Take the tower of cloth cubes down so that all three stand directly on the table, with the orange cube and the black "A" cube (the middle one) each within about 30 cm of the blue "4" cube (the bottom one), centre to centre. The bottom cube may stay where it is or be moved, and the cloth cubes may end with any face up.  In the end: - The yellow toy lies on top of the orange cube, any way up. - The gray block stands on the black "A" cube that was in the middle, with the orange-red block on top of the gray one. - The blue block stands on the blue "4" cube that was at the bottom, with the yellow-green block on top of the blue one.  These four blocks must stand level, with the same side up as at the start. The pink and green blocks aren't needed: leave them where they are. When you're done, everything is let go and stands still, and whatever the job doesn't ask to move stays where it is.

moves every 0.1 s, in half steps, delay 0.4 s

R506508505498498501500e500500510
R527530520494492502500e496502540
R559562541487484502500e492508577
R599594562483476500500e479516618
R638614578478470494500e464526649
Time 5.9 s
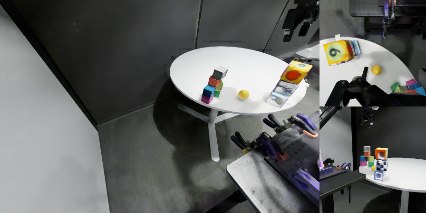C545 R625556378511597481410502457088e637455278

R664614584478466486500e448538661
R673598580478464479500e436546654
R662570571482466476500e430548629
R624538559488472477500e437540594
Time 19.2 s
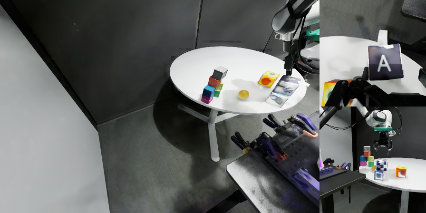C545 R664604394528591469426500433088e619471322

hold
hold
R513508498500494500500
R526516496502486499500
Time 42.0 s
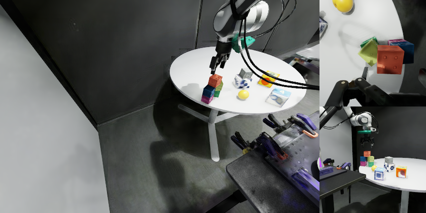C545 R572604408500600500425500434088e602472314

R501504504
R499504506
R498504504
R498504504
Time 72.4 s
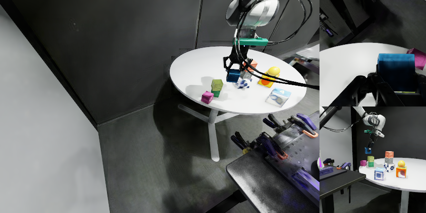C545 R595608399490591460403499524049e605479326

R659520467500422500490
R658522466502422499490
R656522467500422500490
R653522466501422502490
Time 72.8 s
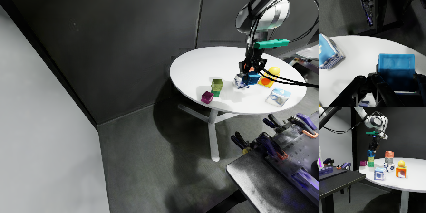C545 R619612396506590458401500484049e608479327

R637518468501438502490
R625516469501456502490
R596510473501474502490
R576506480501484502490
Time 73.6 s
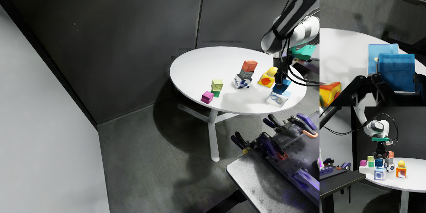C545 R661622390529590469427500431049e616479330

R505492494
R505492494
R503492493
R501492494
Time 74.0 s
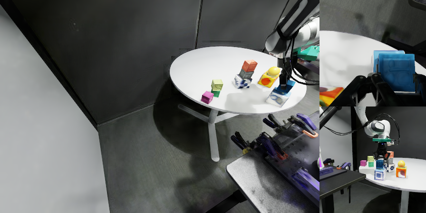C545 R665623390529591469428499430049e618479331

R498490494
R498490497
R498492497
R499496498
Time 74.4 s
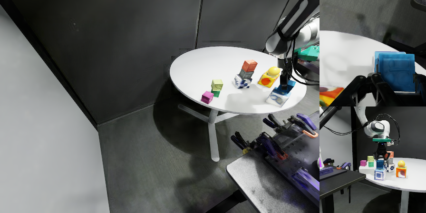C545 R666623389530590470430500429049e617479330

hold
hold
hold
hold
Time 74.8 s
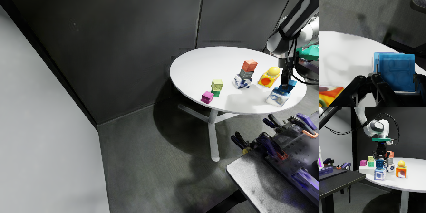C545 R666622389530591470430500428049e617478329

hold
R503512508
R505522514
R503528510
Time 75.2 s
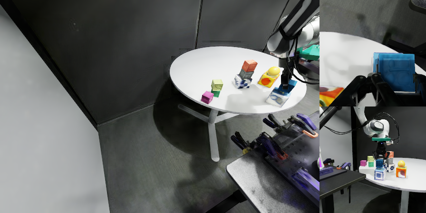C545 R666622389530591470430500429049e618477329

R501534504
R501532504
R501526504
R502520506
R502516506
R500514507
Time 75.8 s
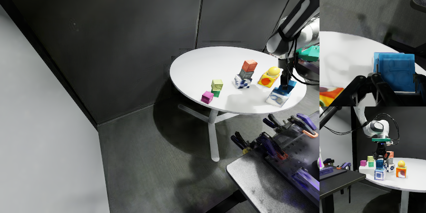C545 R666623389531590471430501429049e617478330

R500514507
R500514507500502503540
R500510507500502503540
R500506507498500501540
R499502506498498501532
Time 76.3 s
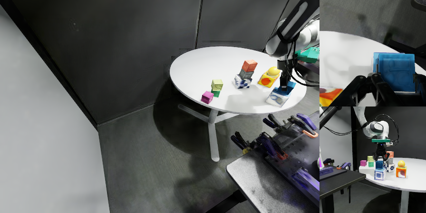C545 R666625388531590471430501428049e617479331

R498476504498498501522
R497452500498498501514
R489412498
R479376495
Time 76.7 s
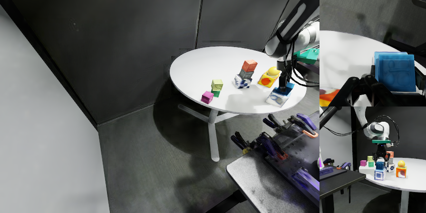C545 R666626389530591470429501429070e617480332

R432374505497484502500
R388388512498470501500
R352420517497462500500
R338446518496458498500
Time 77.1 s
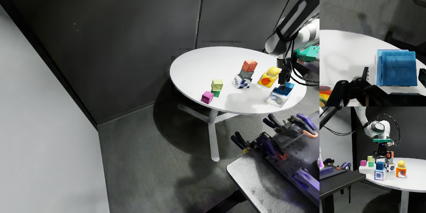C545 R666622391530591471429501430088e617479330

R336468519496458495500
R344476526495458494500
R351484529497460492500
R355488535497460492500
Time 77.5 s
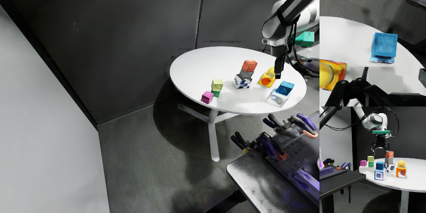C545 R650608397531592476439500421088e616472322

R359498540499458491500
R358508543497458490500
R361518543497456490500
R362524548497456490500
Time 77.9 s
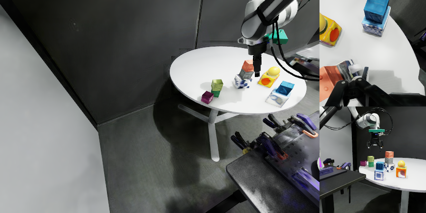C545 R622606402535592483458499409088e609472318

R379530545497462490500
R394532541496470488500
R426532534496480488500
R449530529497488490500
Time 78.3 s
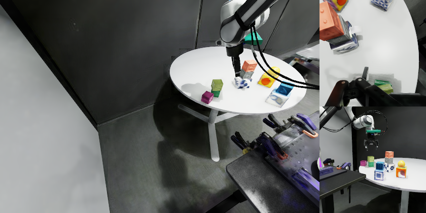C545 R598608408537593491476500403088e601477320

R475518520499492491500
R494506512497496492500
R502496503497498492500
R504492499498498494500
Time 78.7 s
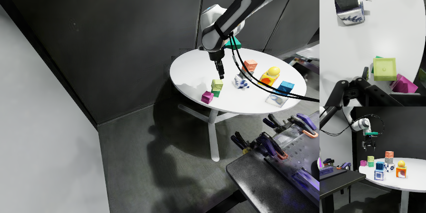C545 R580613412539592496489501401088e593484323

R505490496498498494500
R506492495496498495500
R506492495
R504494499
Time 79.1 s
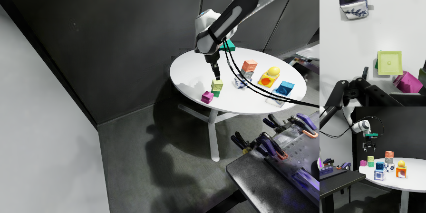C545 R578616415540592497491501400088e591489325

R503496500
hold
hold
hold
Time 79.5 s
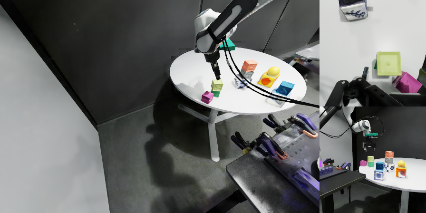C545 R578615414541591496491500400088e591489325

hold
hold
hold
hold
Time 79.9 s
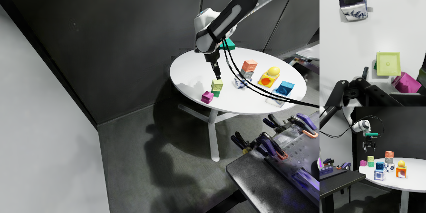C545 R578615414542591496491499400088e591489325

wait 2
R511516505503500500500
R522534506503498500500
R522558506
R516580506
R510586503
R504584502
R502568499
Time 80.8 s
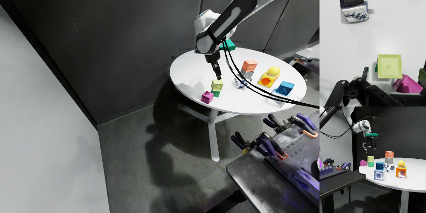C545 R580616415543590496492500400088e590490325

R496554495502500506500
R493532497500502507500
R492518499500502507500
R490510500501504509500
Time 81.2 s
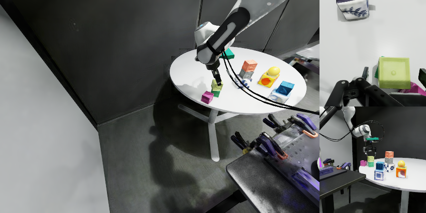C545 R583627415545589497494500400088e588495328

R490506503501504509500
R490506503501504509500
R490506503501504509500
R490506500502504506460
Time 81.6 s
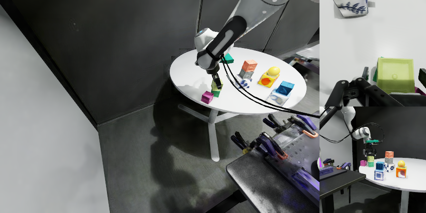C545 R583632414546589497495499400088e587498329

R493502497501504504460
R495500496501504504460
R495498496501502502460
R496496495501502502460
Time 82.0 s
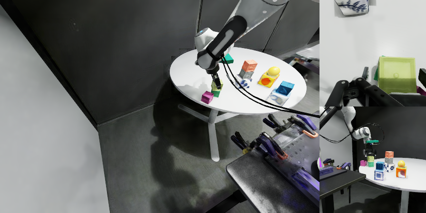C545 R583633415544590497495500400086e587498329

R499494496500500500460
R503472493500500500460
R507450493500500500460
R546426482499510498460
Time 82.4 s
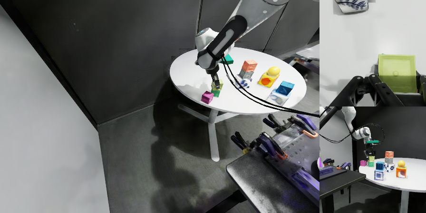C545 R582633415542591497493500400053e588498330

R587408467499520498490
R633402452498530497490
R657404437496538498490
R667412427494542499490
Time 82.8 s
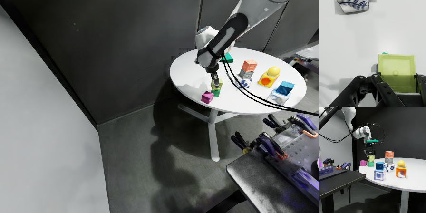C545 R581631415541591498493501400049e589496329

R668418421496544501490
R666426420496546501490
R664432419496546501490
R662442421497546502490
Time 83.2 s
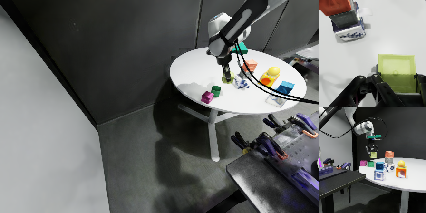C545 R598618413542591493479502402049e596486326

R660448422497544502490
R660462424498544501490
R658472426498544501490
R643492435498538501490
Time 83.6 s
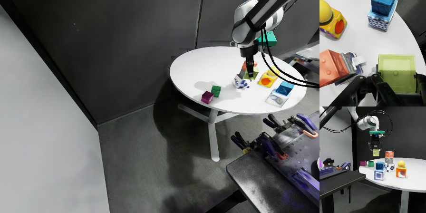C545 R624609405539590483457501410049e606476322

R626510442498530501490
R590526460498518501490
R562534473501508502490
R533528488
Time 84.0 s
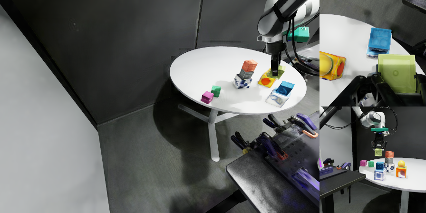C545 R650604396534590474438501422049e616470319

R518518497
R510510503
R506504505
R506502505
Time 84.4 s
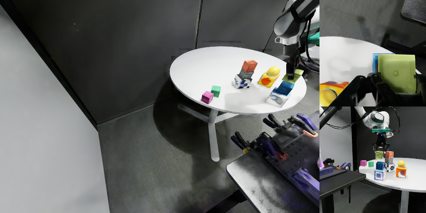C545 R664607389530591470429500430049e621470320

R508500504
R507500503
R507500503
R502498503
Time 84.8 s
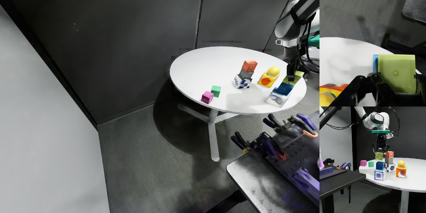C545 R665609388529591470429500430049e621470321

hold
hold
hold
hold
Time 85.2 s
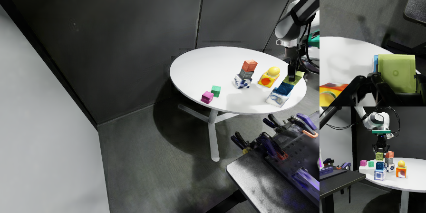C545 R666609389530591471430500429049e621470321

hold
hold
hold
hold
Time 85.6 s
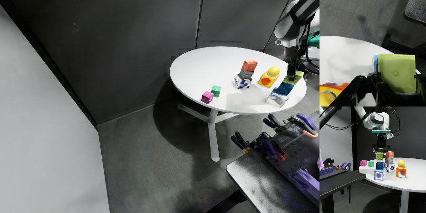C545 R665609389530591471430500429049e620471321

hold
R502510503
R503518510
R503524508
R501528502
R500524500
R498516501
R500510503
R498506504
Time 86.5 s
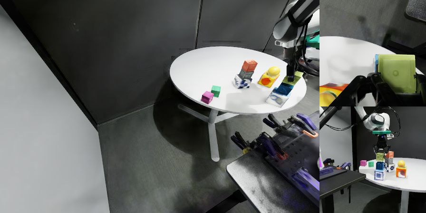C545 R666610389530591470429500429049e619472323

R498504504
R498504504
R498504504501498502539
R498502501501500502539
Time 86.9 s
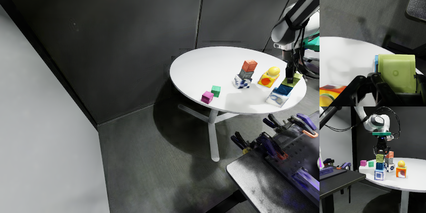C545 R666612389531590470429500429049e618473324

R500500500500500500539
R500498500500500500531
R500474500500500500522
R499450498500500500513
R489410491
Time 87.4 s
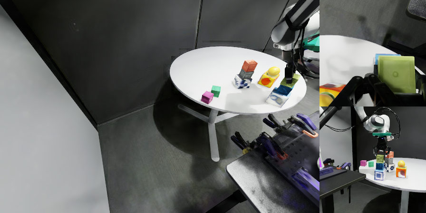C545 R666613390530590470430500429061e619473324

R479374478
R458364462
R439368450
R435402443
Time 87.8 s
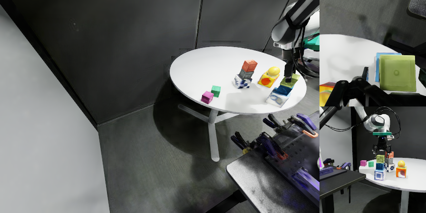C545 R666611391530591471430501429088e620472323

R441434439
R463466445
R483484456
R497494465496504495500
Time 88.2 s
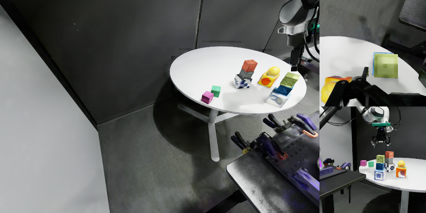C545 R661594390530591471431500428088e624465313

R502496472496504495500
R502494476498504494500
R502494482
R498494487
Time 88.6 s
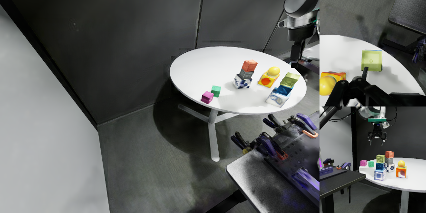C545 R654588386528592472431499428088e627461305

R498494494
R500496497
hold
hold
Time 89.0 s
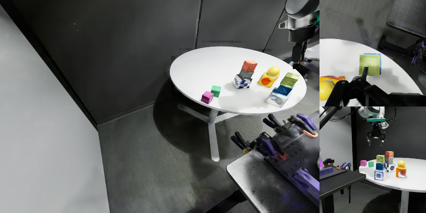C545 R655588384530591470430500429088e628460304

hold
hold
hold
hold
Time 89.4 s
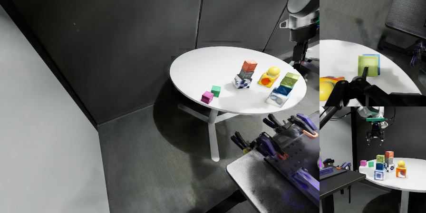C545 R655587383530591471429500429088e628460303

hold
hold
hold
hold
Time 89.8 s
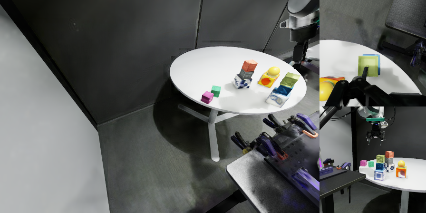C545 R655587383530591471429500429088e628460303

hold
hold
hold
hold
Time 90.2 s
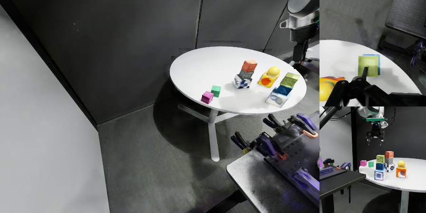C545 R655587383530591471429500429088e628460303

hold
hold
hold
hold
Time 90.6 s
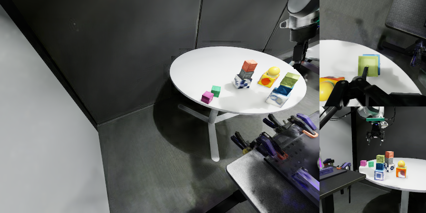C545 R655587383530591471429500429088e628460303

done
